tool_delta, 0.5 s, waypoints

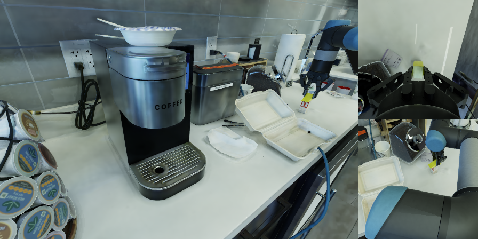R 621 283 781, 1 100 0, 63 0 -78, 27. Camera 377, 1 48 88, 100 -2 0

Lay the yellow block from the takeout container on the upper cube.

R498500505500500500473
